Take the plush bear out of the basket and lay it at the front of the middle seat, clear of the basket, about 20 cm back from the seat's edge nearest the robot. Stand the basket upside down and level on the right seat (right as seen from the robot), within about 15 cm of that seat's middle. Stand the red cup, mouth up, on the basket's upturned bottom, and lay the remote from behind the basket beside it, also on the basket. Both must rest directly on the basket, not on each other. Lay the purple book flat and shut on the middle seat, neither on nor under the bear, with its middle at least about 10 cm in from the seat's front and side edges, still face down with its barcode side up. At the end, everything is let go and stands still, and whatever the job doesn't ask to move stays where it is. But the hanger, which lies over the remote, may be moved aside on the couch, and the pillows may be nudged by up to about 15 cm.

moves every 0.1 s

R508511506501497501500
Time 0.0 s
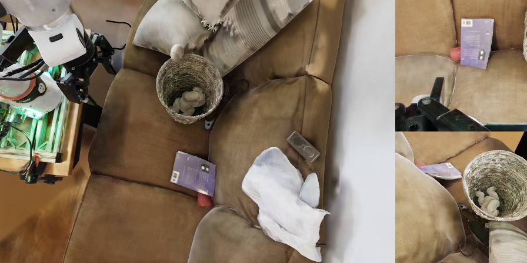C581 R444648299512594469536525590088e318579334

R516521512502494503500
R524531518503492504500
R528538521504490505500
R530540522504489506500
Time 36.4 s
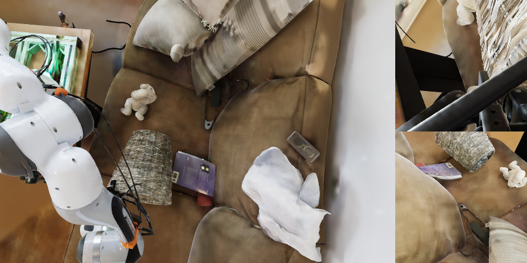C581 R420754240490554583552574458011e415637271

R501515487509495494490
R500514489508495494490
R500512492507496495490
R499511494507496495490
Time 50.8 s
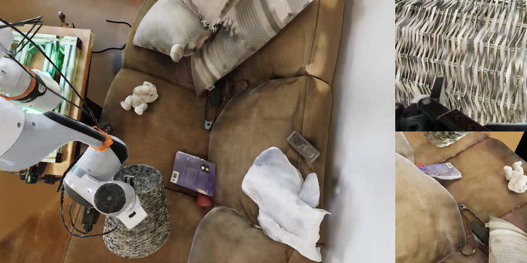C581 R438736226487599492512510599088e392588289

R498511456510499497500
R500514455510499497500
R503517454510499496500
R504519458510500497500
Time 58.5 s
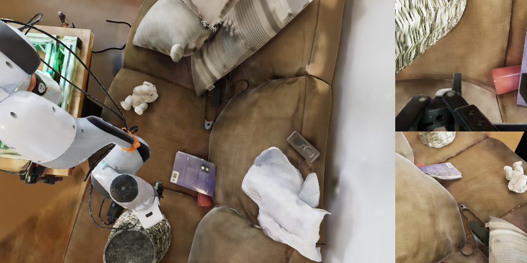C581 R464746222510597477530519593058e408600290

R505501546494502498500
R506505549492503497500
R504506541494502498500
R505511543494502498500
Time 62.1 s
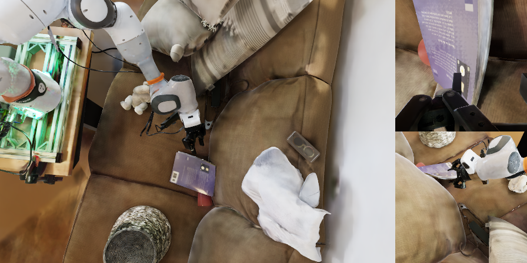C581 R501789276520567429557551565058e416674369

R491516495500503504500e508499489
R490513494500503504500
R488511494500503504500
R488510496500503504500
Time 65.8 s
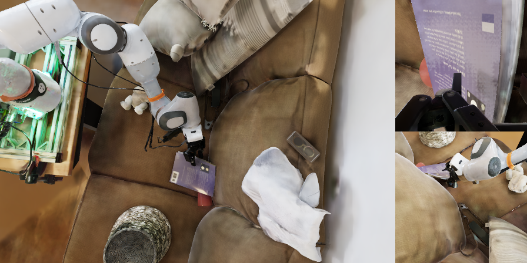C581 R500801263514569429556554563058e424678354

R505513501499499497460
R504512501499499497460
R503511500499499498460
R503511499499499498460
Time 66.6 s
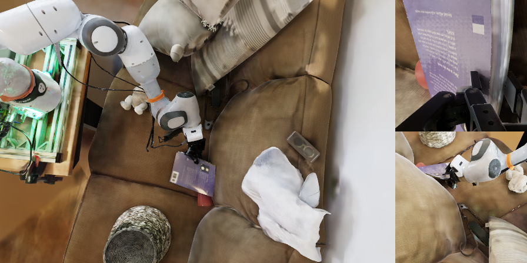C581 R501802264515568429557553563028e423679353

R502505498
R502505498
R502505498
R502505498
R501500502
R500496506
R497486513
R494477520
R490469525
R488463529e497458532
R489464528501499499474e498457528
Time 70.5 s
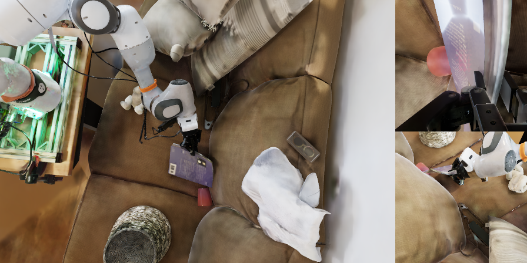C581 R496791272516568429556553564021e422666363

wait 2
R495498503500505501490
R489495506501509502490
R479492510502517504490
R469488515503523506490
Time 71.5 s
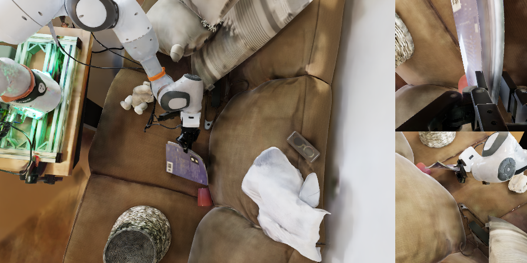C581 R487786275490568428568558545018e424658362

R448490529507532507490e510460484
R447493530507532507490
R446496529507532508490
R446498529506532508490
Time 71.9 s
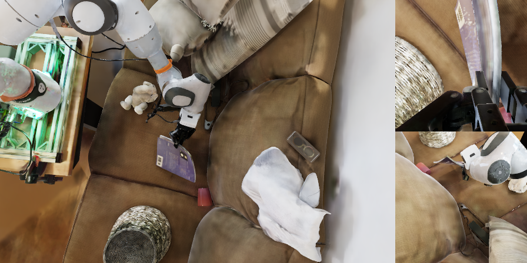C581 R476785280467570437574561530018e426652358

R445501530505532508490
R445503531505532508490
R445506533504531508490
R445509533504531508490
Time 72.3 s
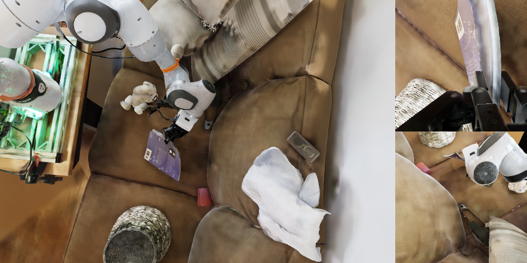C581 R465787285448570450575565513018e429651353

R453516530503526507490
R460522526502521506490
R471530520500515506490
R477534515499511506490
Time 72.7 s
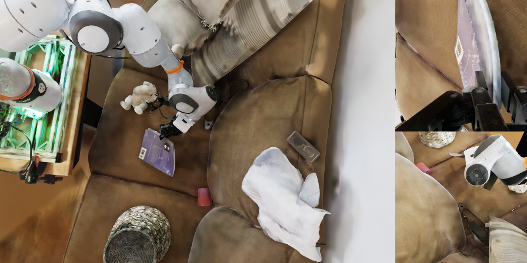C581 R460792290439569461574567504018e430654348

R480530511498508506490
R483529508498507506490
R484529505497506506490e502531482
R484529504497506506490e501531480
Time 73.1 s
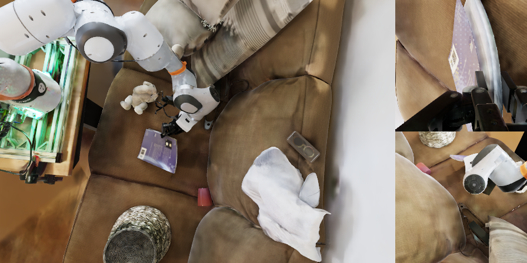C581 R461797292436567462571570503018e431660345

R484527502497505505490
R484525500497505504490
R483525500497504504490
R482525500496504503490
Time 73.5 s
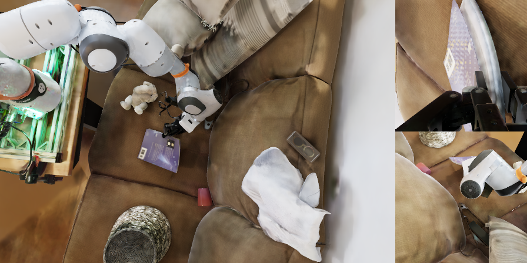C581 R462800292433565463569572502019e431665341

R482525500496504503490
R482526501496503502490e499521484
R482527501496503502490e499521483
R482526500497504501523
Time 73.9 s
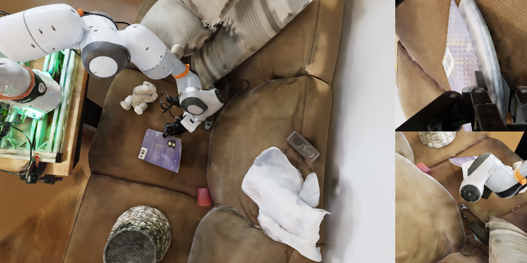C581 R462801293432563462568574502019e431668339

R481525500497504501523
R481524500497504500523
R482517500496503501515
R486507501496502501506
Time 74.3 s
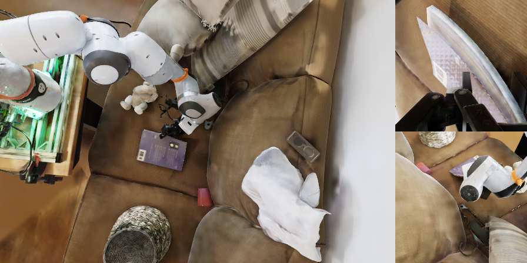C581 R459807292432564464568573501042e431672336

R491501503496502501500
R494498502497502501500
R495497501
R495496501
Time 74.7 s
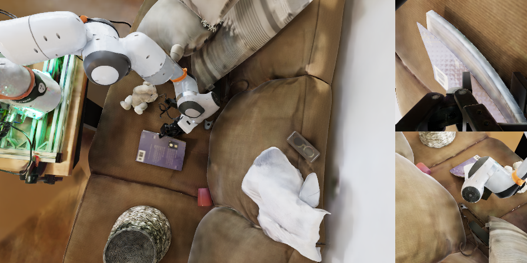C581 R458808292432563463568573498042e431672336

R495496500
R496496500
R497497500
R498497500
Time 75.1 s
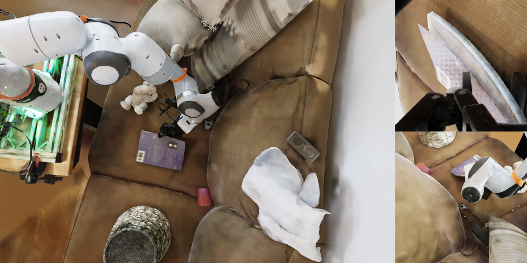C581 R458807292431562463567574497042e431672336

R499498500
R499498500
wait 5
R508497503
R516496505
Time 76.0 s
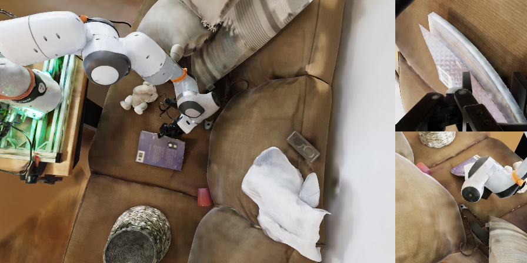C581 R458807292430562463567574497042e431672336

R528493509501500498482
R539491513502500495482
R543489516504501488485
R542487519506503483495e508462498
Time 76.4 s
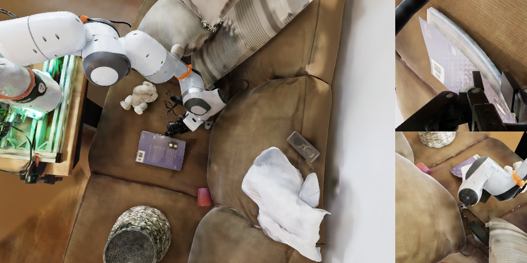C581 R467803295434566465571570498024e431669335

R539485523508504478500e509445501
R534483525510505475500
R530480524510506475500
R526478525510506475500
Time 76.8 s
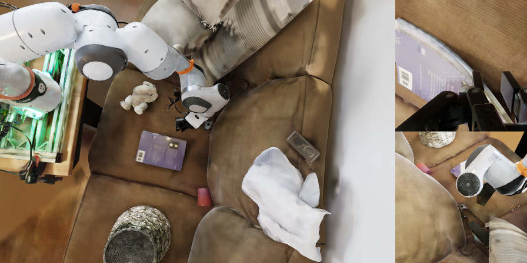C581 R480798301451583473586552501024e433655335

R526481527510507474500
R527486528510507474500
R530494528510507474500
R534500527510507474500
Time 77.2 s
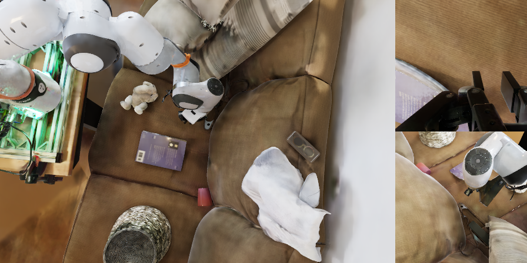C581 R490795310472595484596528501024e433643335

R536508525509507475500
R535513520508506478500
R532515515507505481500
R523512507505503487500
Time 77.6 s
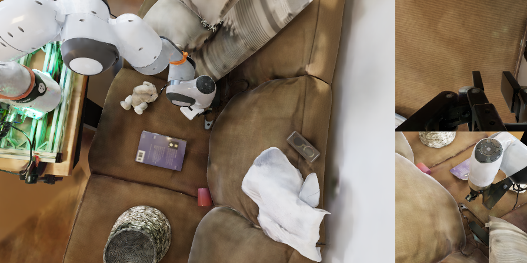C581 R498796319491599493600508497024e433641334

R521513503504503489500
R520514501503502490500
R520516501503502490500
R519517500502502491500
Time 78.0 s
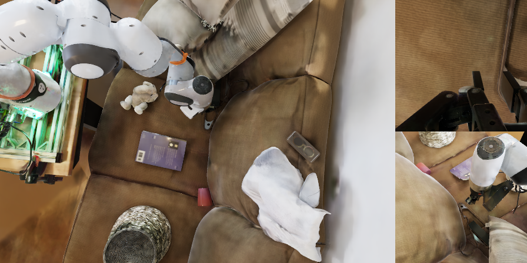C581 R502797322499600497600501496024e434642332

R518517499502502492500
R516515497501501493500
R517515496501501493500
R517515496501501493500
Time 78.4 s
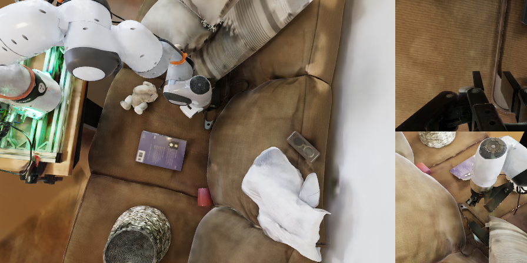C581 R504798323504600498600496495024e434643331

R518516496501502493500
R517516496501502493500
R515515494501501495500
R513514492500501496500
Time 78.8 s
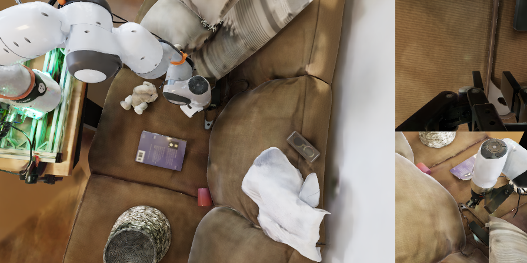C581 R506799325507600499600493494024e434644331

R512512491500501496500
R511512491500501496500
R510512491500501497500
R509512491500501497500
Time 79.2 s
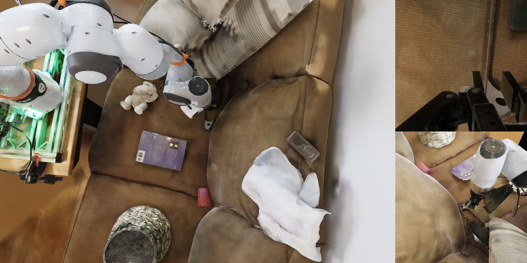C581 R507800324508600500599492494024e434646330

R509511492
R507508494
R505504497
R503501499
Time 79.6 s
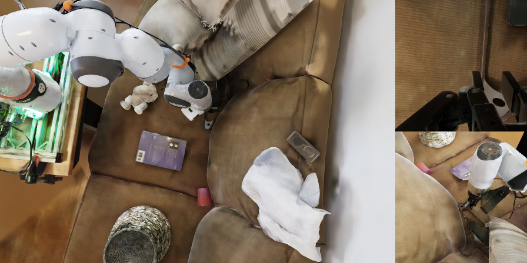C581 R508803322510599500599490493024e434649330

R501498500
R500497500
R498497500
R498498500
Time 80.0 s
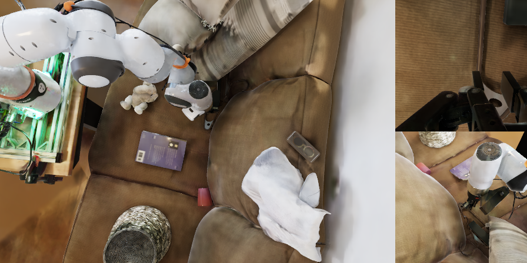C581 R509803322511599500599489493024e434650330

R497498500
R497498501
R497498501
R497498501
R497498500
R497498500
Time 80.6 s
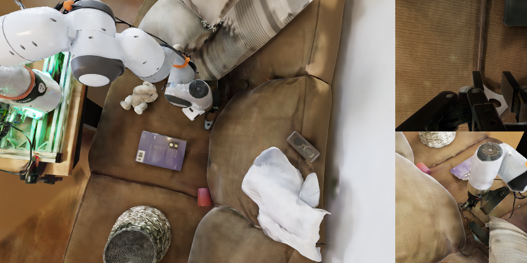C581 R509803323511599499599489494024e434650330

R497498499
R497498500
R497498500
R498498501
R499498501
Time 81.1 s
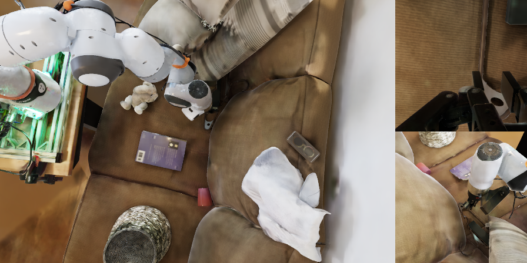C581 R509803322510599499599490494024e434649330

R499498501
hold
hold
hold
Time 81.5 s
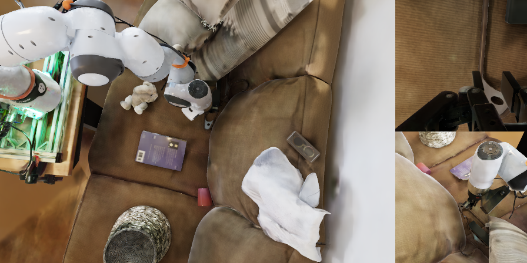C581 R509802322510599499599490494024e434649330

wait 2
R501508500
R502516500
R504528499
R507540499
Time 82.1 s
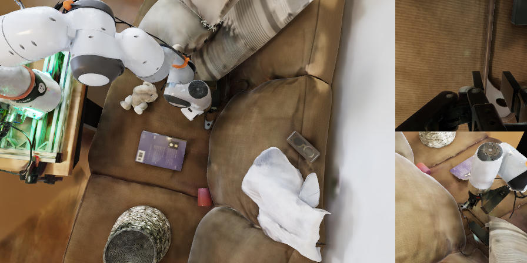C581 R507804322509600500599491493024e434650330

R510544499
R512545498
R513538498
R513531497
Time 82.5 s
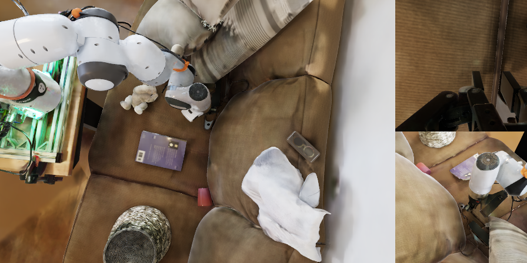C581 R507813323508600500599492493024e434659330

R513525497
R512520496
R511517496
R510515496
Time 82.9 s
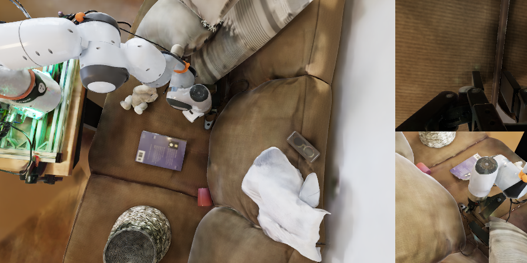C581 R508816323509600500599491493024e434663330

R508513496
R507512496
R507512496499500499476
R507512496499500499476
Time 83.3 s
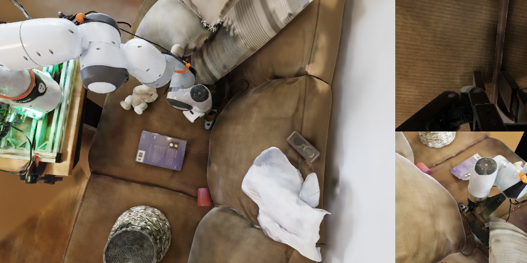C581 R508817323508600500599492493017e433664330

R507511496499500498478
R507511496499500498489
R507508497499499498494
R507508497499499498494
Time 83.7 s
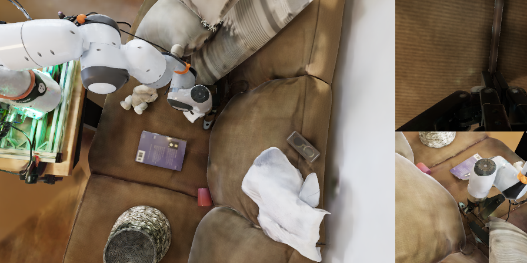C581 R509818323508600500599492492006e433664330

R506508497499499498494
R506507497
R506507497
R506507497
R506507497
R506500497
R505493497
R502485493
R500478489
R498475487
R496474486
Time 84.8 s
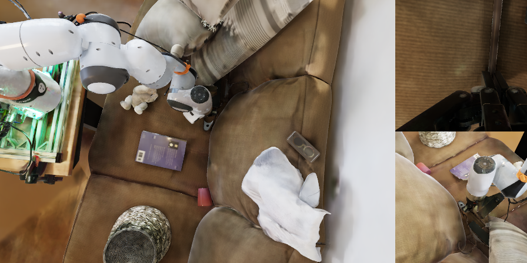C581 R509816321509600499599491491006e434663329

R496477491
R497481496
R498485499500497499494
R499487501500497498494
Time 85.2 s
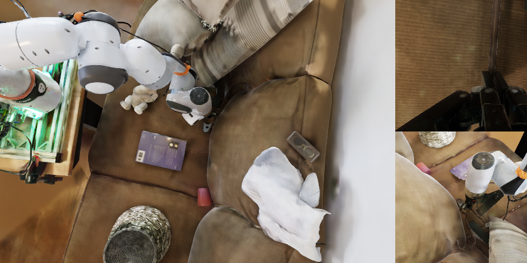C581 R508814319508600499599492491006e434660329

R500488501500497498494
R500488501500497498494
R500489502
R499492502
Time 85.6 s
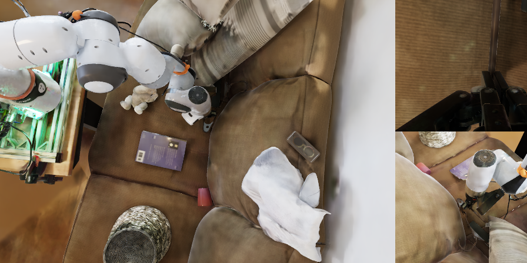C581 R508811319510599498599490493006e434658329

R499495501
hold
hold
R500503499
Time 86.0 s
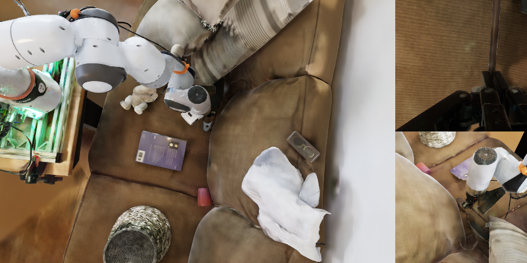C581 R507810319510600499599490494006e434656328

R501503500
R502502500
R502502500
R502502500
R502502500
R502502500
R502502500
R502502500
R502502500
R502502500
R502502500
R502502500
R502502500
R501502500
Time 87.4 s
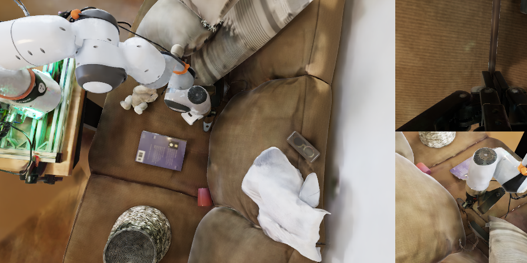C581 R508810319510599499599490494006e434656328

hold
hold
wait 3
R495495490
R491491480
